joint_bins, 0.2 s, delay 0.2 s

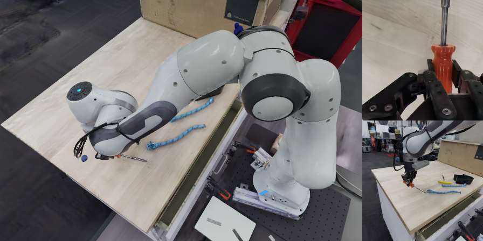R joints 23 24 5 -107 -1 130 7, 565 294 67, -1 0 -100, -34 94 0, 27. Camera 132 472 841, 32 -47 -82, -83 -56 0

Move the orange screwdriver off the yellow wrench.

130 134 126 128 129 134 137 0
